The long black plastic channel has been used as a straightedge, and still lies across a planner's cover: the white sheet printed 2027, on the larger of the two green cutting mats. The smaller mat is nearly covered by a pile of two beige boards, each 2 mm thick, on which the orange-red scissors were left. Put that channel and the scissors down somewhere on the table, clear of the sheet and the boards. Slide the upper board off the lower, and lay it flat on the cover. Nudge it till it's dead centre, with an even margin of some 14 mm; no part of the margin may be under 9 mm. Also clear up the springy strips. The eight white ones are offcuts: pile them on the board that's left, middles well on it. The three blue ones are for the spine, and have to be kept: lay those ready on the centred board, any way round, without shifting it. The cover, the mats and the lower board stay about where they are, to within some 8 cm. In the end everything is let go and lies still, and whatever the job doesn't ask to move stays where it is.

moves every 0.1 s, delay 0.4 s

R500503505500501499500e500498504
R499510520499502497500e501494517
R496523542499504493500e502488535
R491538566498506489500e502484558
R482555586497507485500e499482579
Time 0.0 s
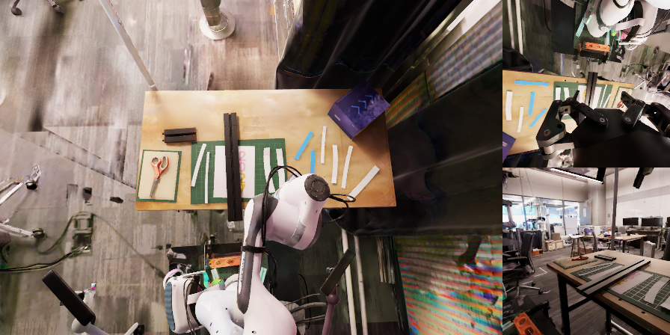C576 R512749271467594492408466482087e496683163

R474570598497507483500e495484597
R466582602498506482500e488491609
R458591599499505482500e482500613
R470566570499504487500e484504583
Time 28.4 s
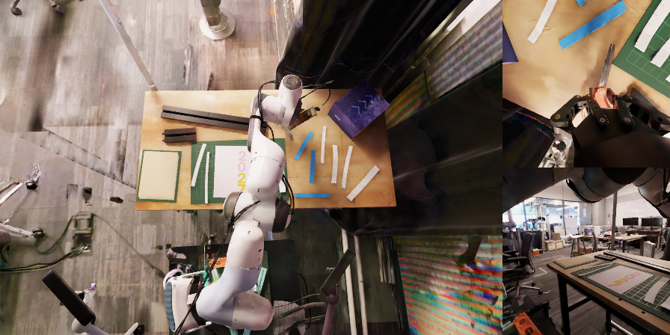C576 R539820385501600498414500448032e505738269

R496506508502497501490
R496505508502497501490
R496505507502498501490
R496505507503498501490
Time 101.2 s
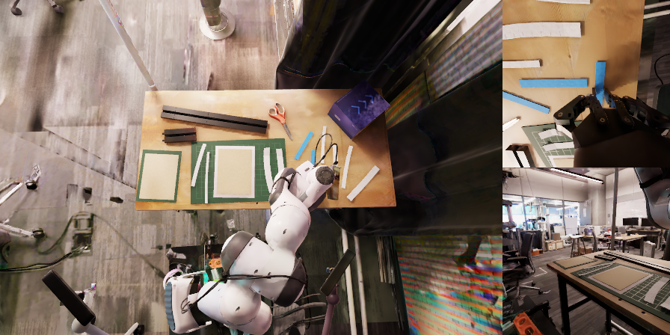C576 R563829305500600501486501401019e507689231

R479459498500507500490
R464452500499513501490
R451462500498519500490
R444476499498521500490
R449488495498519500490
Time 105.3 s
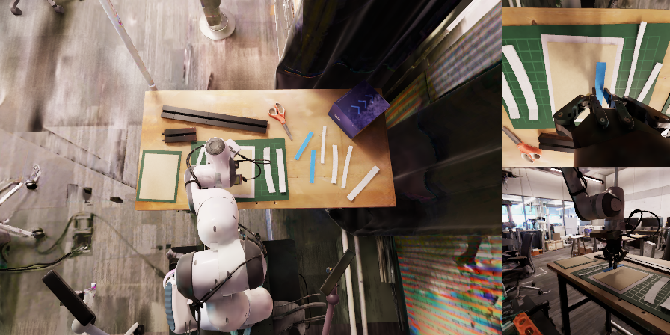C576 R469821324497600500400497498018e482686229

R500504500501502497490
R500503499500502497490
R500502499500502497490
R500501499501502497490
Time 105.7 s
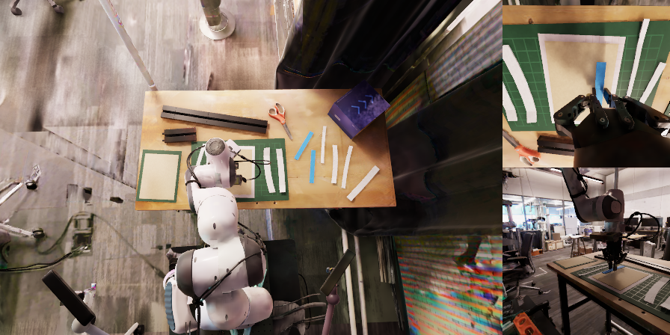C576 R469823324497600499400497498018e482687230

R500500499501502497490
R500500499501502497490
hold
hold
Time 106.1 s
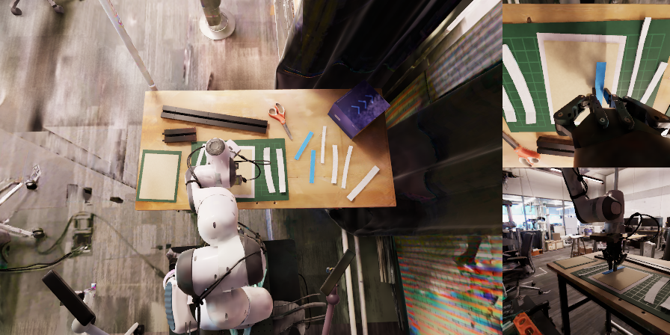C576 R469824324497600499400497499019e482687231

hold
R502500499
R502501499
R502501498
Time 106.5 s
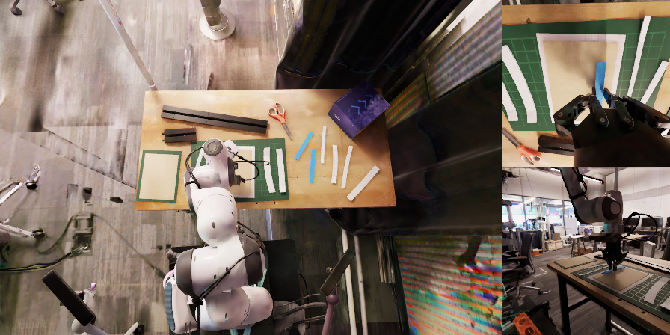C576 R469824324499600500400499500019e482687231

R501501498
hold
hold
hold
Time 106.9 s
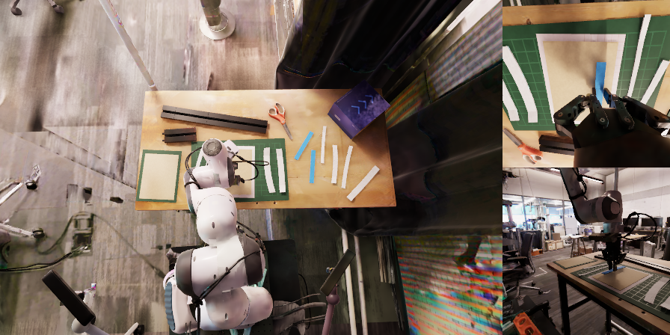C576 R469824324500600500400500500019e482687231

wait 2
R500498500500499500514
R500498500500499500511
R500498500500499500511
hold
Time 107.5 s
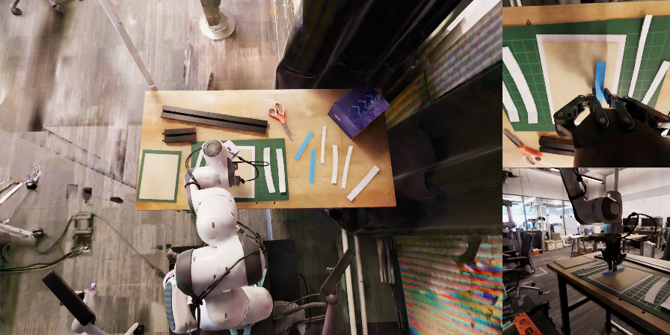C576 R469824324500600500400500500019e482687231

R505486500500500500510
R509473500500500500510
R523473501499500500507
R536477499
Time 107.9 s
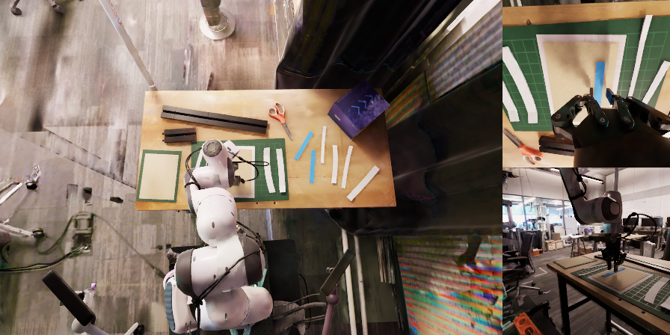C576 R469824324500600500400500500030e482687231

R544484499498500500500
R549492499
R549496498497500501500
R547498498497500501500
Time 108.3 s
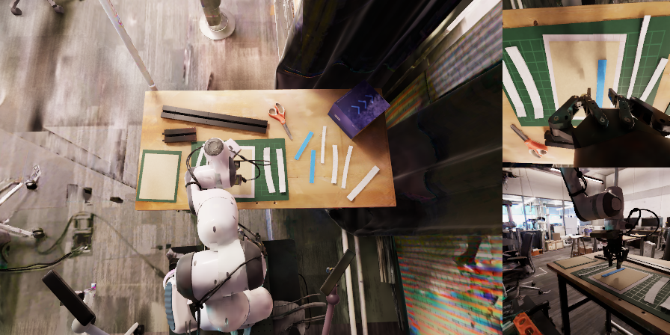C576 R472819325500600502400500501039e483686229

R546498498497500502500
R545498499498500502500
R543498501498500502500
R543498503498501502500
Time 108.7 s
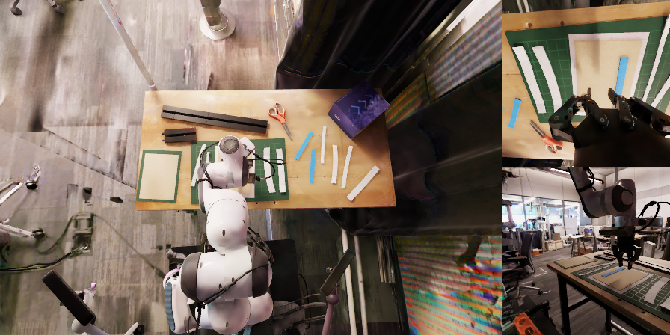C576 R487817326501600502400501503039e486685227

R543498505498501503500
R543499506498500503500
R544501507498500503500
R545503507497500503500
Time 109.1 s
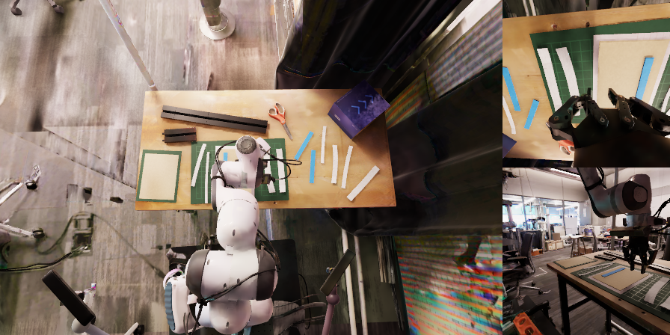C576 R502817325502600502400502504039e489685227

R544503508497501503500
R545504508497501503500
R545503509498500503500
R544504509498500503500
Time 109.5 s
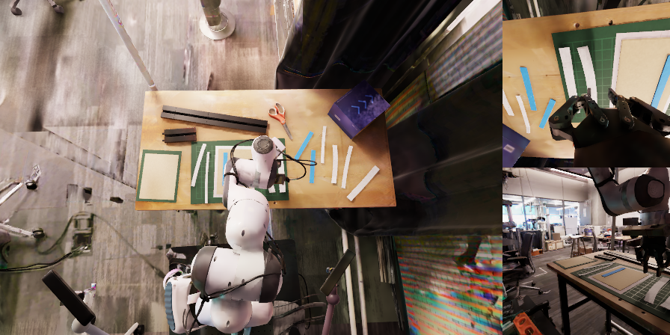C576 R516816326502600502400502505039e492685228

R545504509498500503500
R545504509498500503500
R545504509498500503500
R545504509498501504500
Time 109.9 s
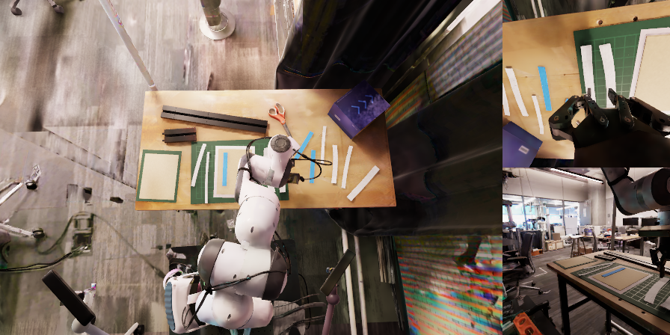C576 R531816327503600502400502507039e495687230

R546504510498501504500
R546504510498500504500
R543508510498500503500
R537511510498500504500
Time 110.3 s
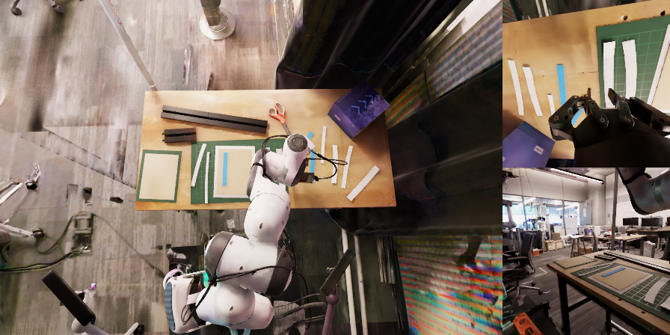C576 R545816328503600502400503508039e499689234

R530513510499499504500
R524513510499499504500
R519511509499499504500
R514510508499499504500
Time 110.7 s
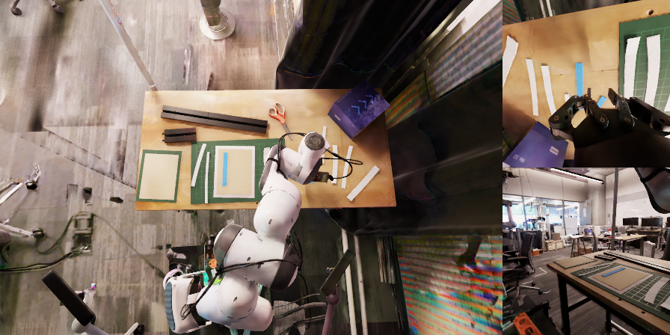C576 R559816328503600501401503510039e503693237

R510510507499499504500
R508510507499499504500
R507510506499499504500
R507510506499499504500
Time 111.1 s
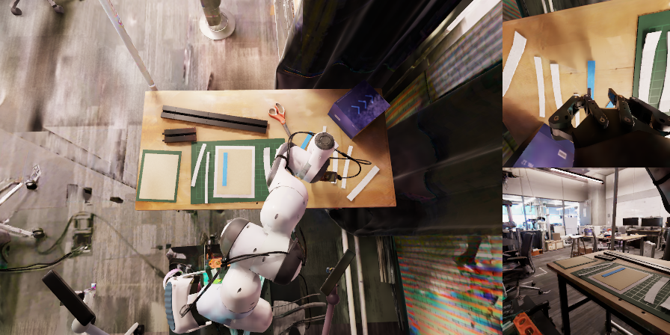C576 R568819330503600501401503511039e507696241

R507510505499499504500
R506509505499499504500
R503507505499499504500
R501506505500499504500
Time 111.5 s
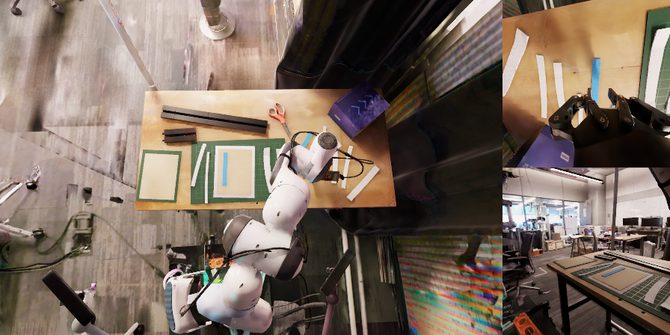C576 R570820330503600501401503511039e508698243

R499504505500499504500
R499504504500499504500
R499504504500499504500
R499504504500499504500
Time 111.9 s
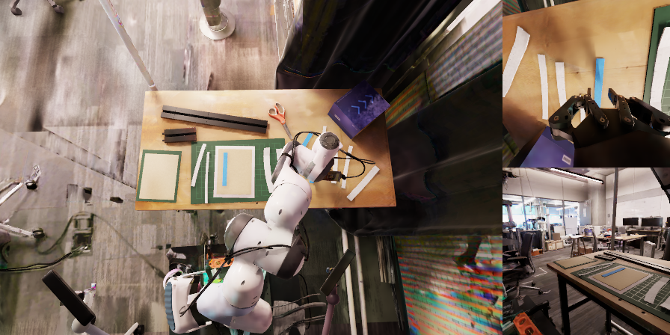C576 R572822330503600500401503511039e509699244

R500503504499499503500
R500503503
R499502503
R498501502
hold
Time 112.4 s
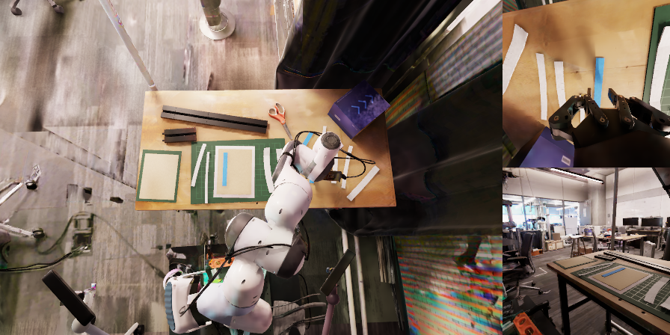C576 R572822331501600500401501510039e509700244

hold
hold
hold
hold
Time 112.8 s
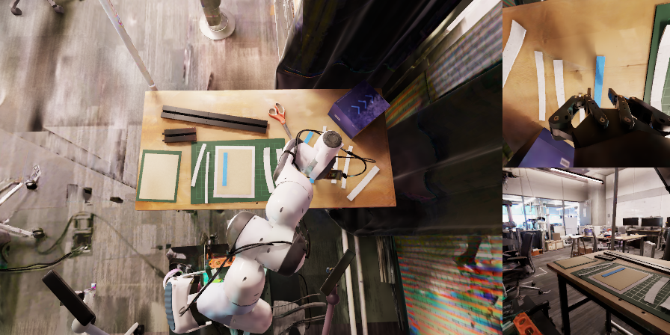C576 R572823332500600500400500510039e510701246

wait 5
R500505499
R500512499
R500515499
R500517499
R501516500
R501515502
R502513503
R503512504
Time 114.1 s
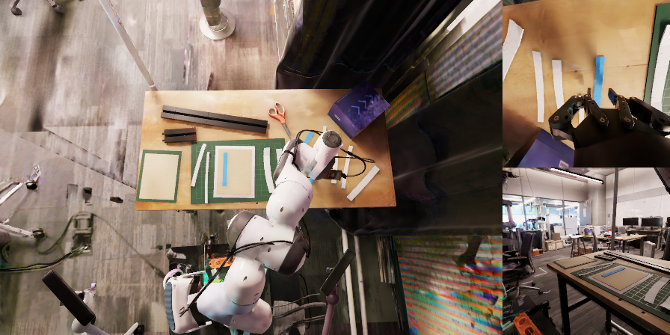C576 R571824331499600499400500510039e510702246

R503511504
R503511504
R503509504503500499461
R503508504503500499461
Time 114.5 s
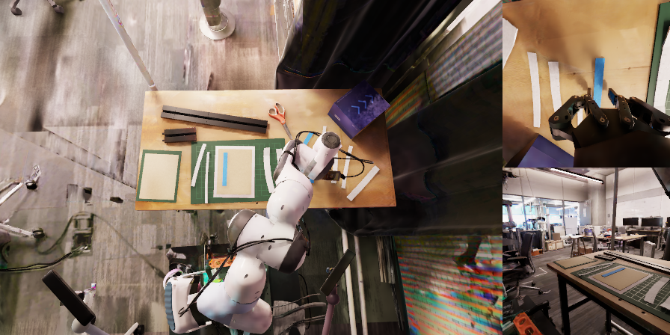C576 R571827331499600498400499510039e511703247

R503507503502500499464
R503507502502500499473
R501507502502499499481
R501507502502499499481
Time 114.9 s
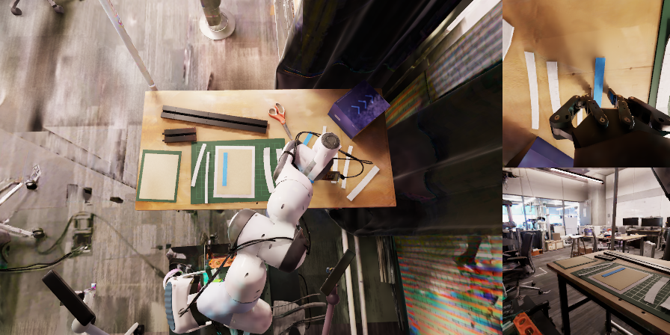C576 R571829331499600498400499510031e511703248

R500491501501500499481
R500476501
R485463499
R469451497500499500490
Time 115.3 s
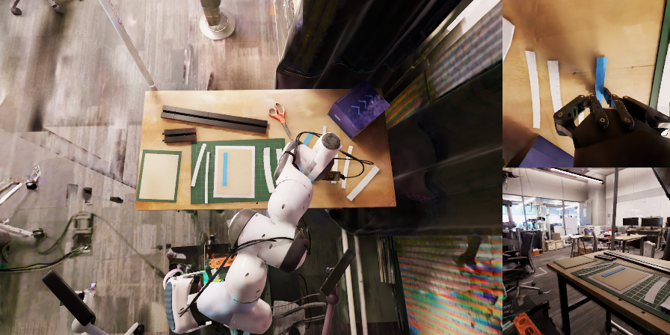C576 R572829331499600499400499510018e511703247

R454458493
R446470487
R445482482497500499490
R460490481497501498490
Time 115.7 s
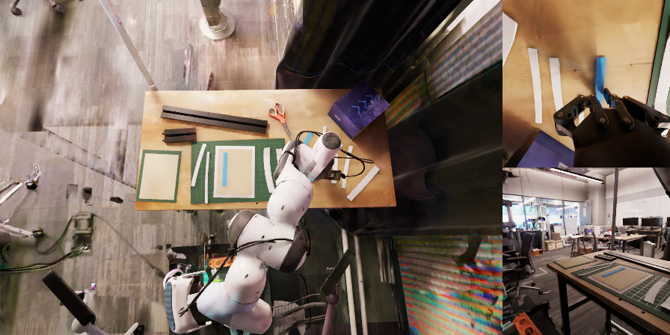C576 R571825333499600501400499509018e510702246

R463492482498501498490
R463492484499502497490
R459492486499501497490
R466491488499501497490
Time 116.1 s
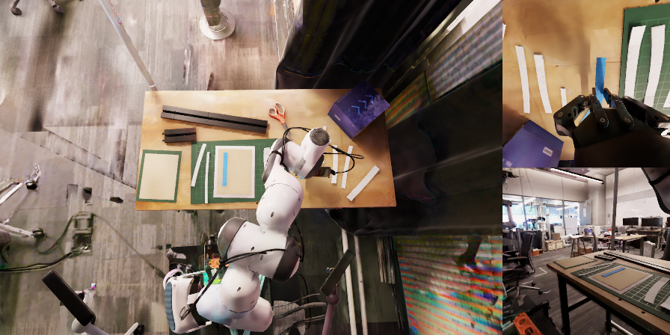C576 R556818334498600501400498506018e504696241

R464490489
R463490488
R459491488500501497490
R467491489
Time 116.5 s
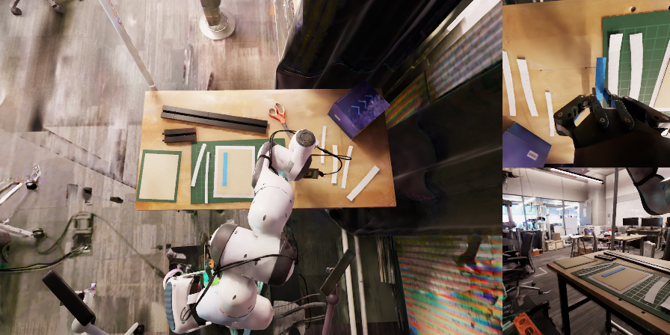C576 R544818331497600500400497505018e500692238

R466491489
R464491489
R459491489500501498490
R468491490
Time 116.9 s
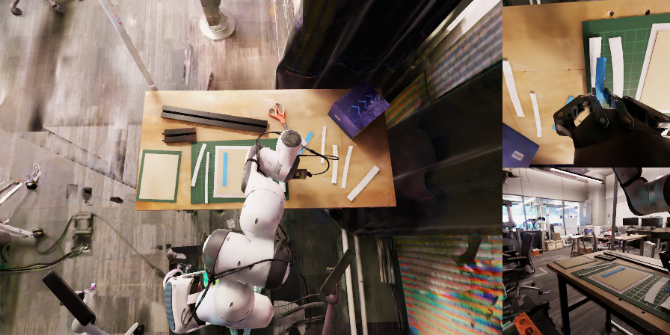C576 R532818330498600500400498503019e497690235

R467491490
R466492490501502497490
R460492490501501497490
R468492490501501497490
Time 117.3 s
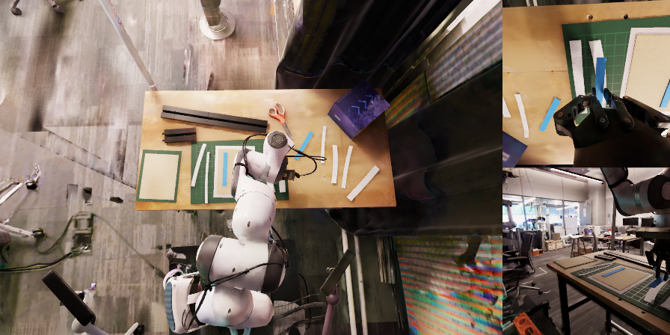C576 R520818329497600499400497502019e494688233

R467492490500501497490
R466491490500502497490
R462492491500502497490
R470492492501502497490
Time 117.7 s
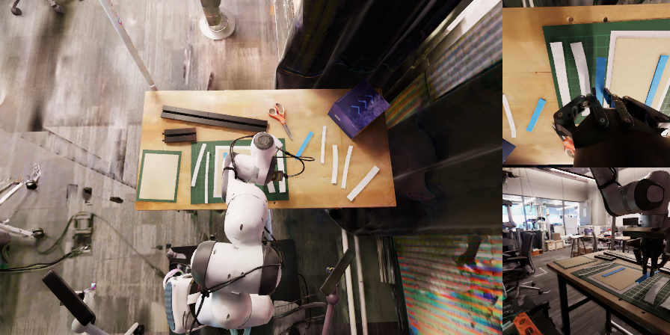C576 R508818327497600500400497501019e491687231

R468493492501501497490
R469494492501501497490
R469495492501501497490
R473495493501502497490
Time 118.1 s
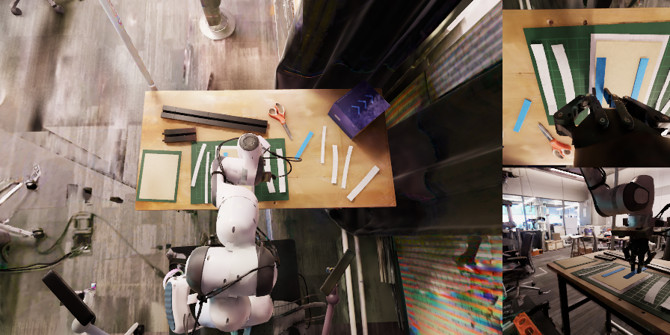C576 R496818326497600499400497500019e488686229

R482500494501502497490
R490504495501502497490
R496507495501502497490
R499508497501502497490
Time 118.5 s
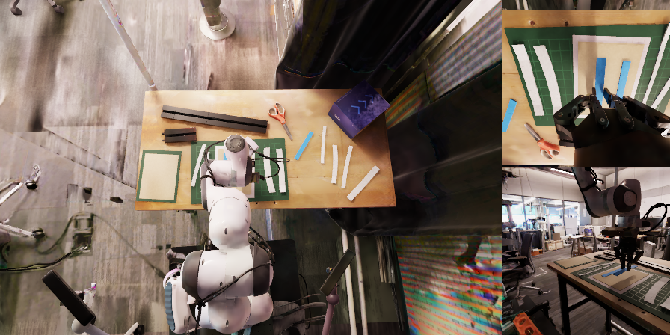C576 R485818325497600499400497498019e486685228

R500508498500502497490
R501508500500502497490
R502508501500503497490
R502506501501503497490
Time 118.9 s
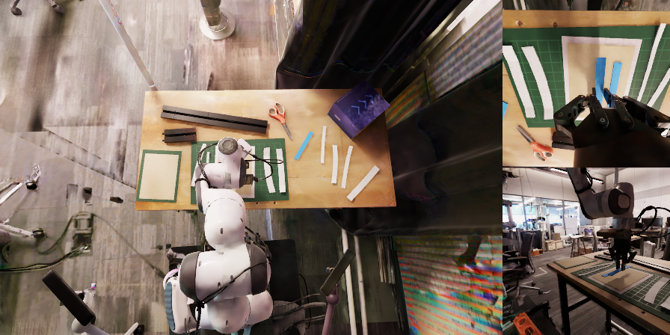C576 R480820324497600500400497498019e485685228

R503504502501502497490
R502503502501502497490
R503502502500502497490
R503502502500502497490
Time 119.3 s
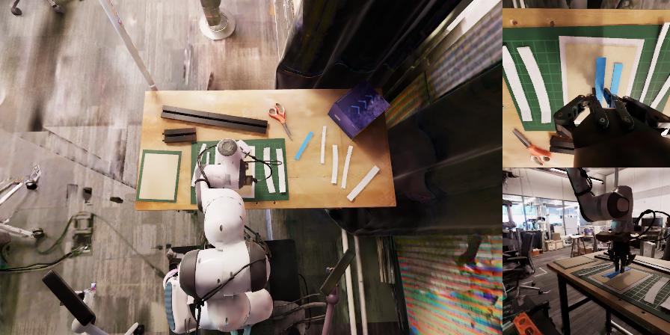C576 R480823323497600499400497498019e484686229

R503501502500502498490
R503500502501502498490
R502499503501502498490
R502498502501502498490
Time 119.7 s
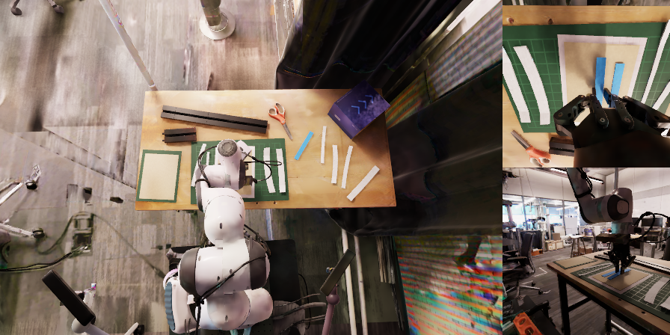C576 R480824323498600500400498498019e484687230

R503498502500502498490
R503498501500502498490
R502498501
R501498501
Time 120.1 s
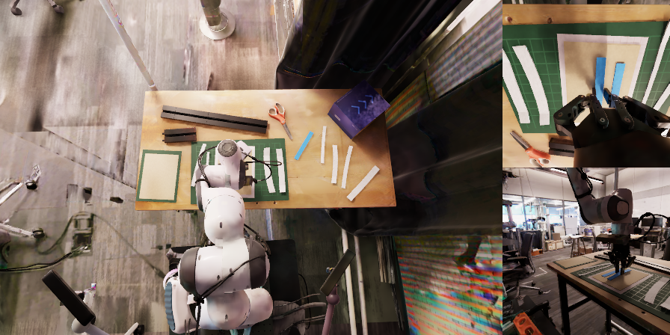C576 R480825323498600500400498498019e484687231

R501498501
R501498501
R502498501
hold
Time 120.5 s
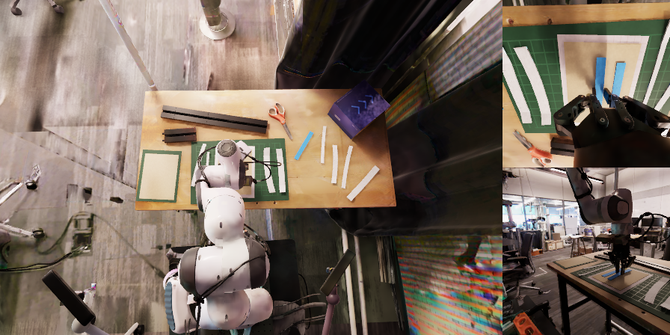C576 R480824323499600500400499500019e484687231

hold
hold
hold
hold
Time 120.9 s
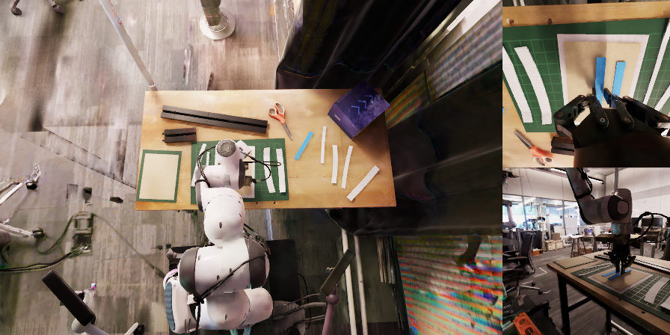C576 R480824324499600500400499500019e484687231

R500500499499500500514
R500499499499500500511
R500499499500500500511
hold
R505487501500501500510
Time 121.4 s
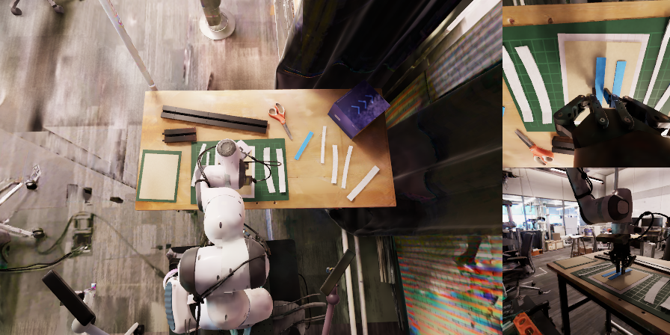C576 R480824324499600500400499500019e484687231

R510473503500502500510
R523473508500504500507
R534478512500506500500
R542488515500508500500
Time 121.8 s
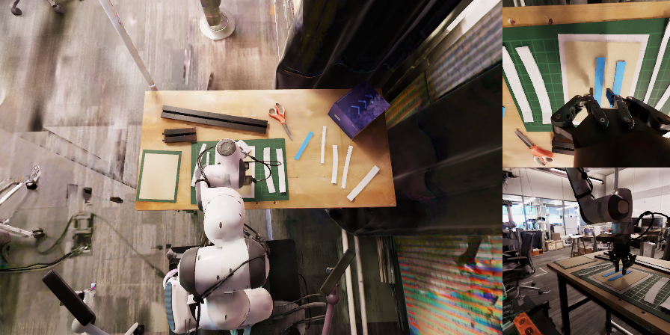C576 R480824324499600500400499500031e484687230

R534496511500506500500
R534501513500506501500
R535505516500506501500
R540506519500507501500
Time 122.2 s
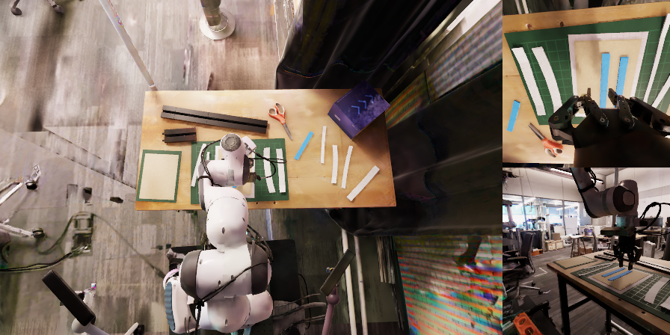C576 R487817327500600500400500505040e485686228

R531507517499506501500
R532507518499506502500
R533506519500506503500
R538506521500508503500
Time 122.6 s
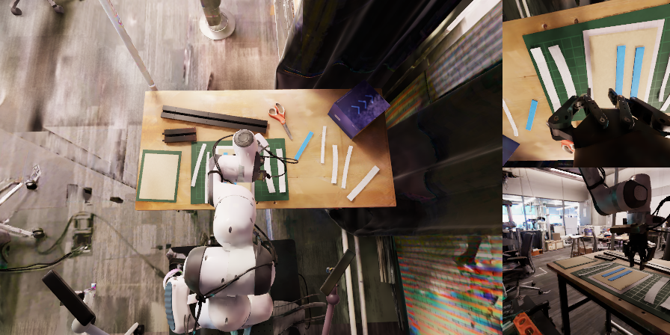C576 R499815330501600501401501513040e488686230

R530506518500506503500
R532506518500505503500
R533507520500506503500
R538507522500507503500
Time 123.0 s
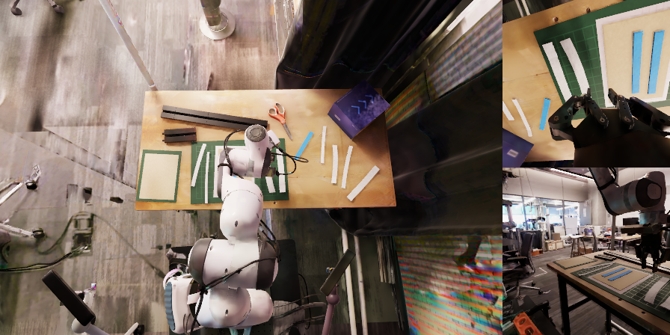C576 R510815334502600500402502521040e490688234

R530507519500505503500
R532508519500505503500
R534508520500506503500
R539507522500507503500
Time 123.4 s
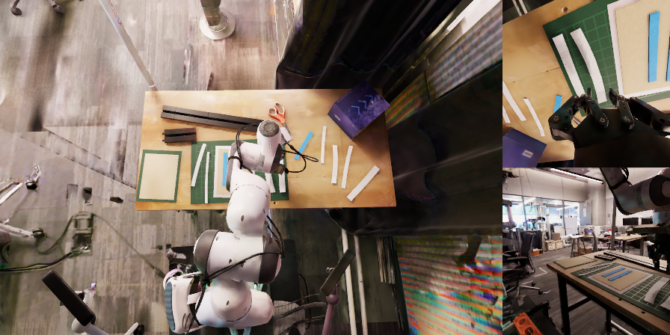C576 R520815338502600500404502529040e492691238

R531507519500505503500
R533508520501505503500
R534508522501506503500
R539508523501507503500
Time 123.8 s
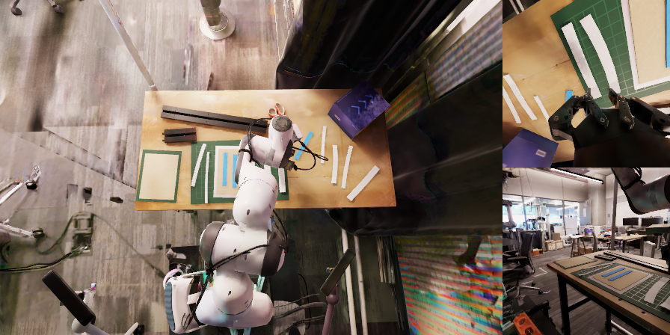C576 R531815342502600500407502536040e495695242

R532508520500505503500
R532512520500504503500
R529515520501504503500
R528516520501503503500
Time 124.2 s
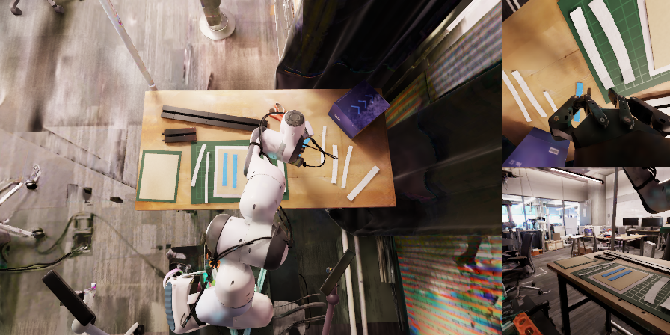C576 R542815347502600500410502543040e498699247

R526516518501503503500
R522514516501502503500
R517515514501501503500
R513515512501500503500
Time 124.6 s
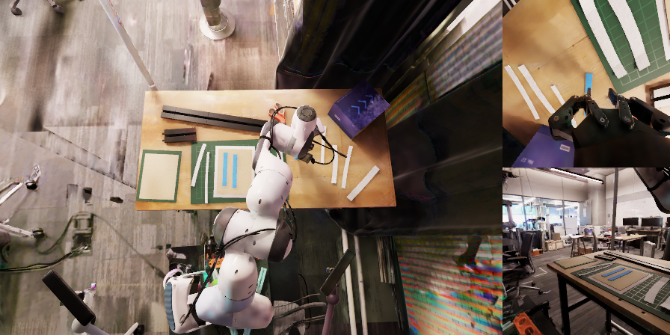C576 R552815351502600499413502549040e501704251

R509515510501499503500
R508514509501499503500
R507514508501498504500
R508513507502498504500
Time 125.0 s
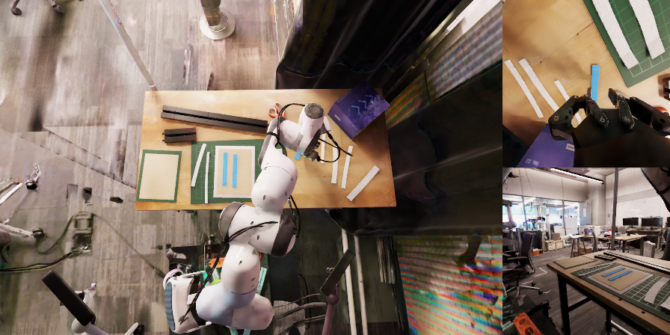C576 R559818354503600499414503552040e504710255

R508513507502498504500
R506512506502499504500
R503510505501499503500
R500509505501498503500
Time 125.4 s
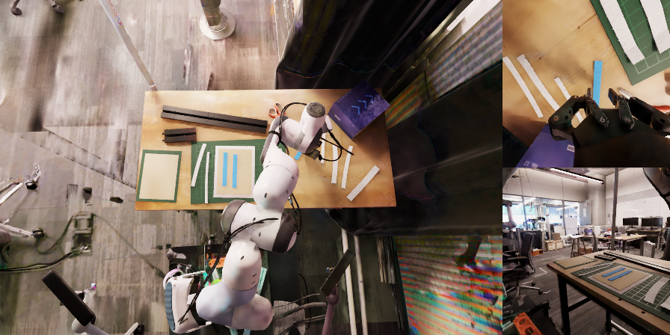C576 R561820355503600499415503552040e506712257

R499508504501498503500
R499508504501498503500
R499508503501498504500
R499507502501499503500
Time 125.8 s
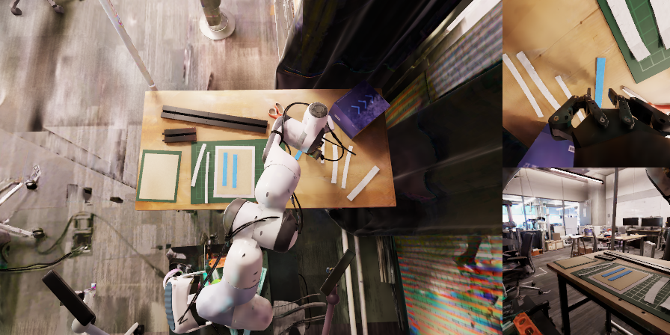C576 R563821356503600499415503552040e507714258

R500505502
R500502502
R499500502
R498499501
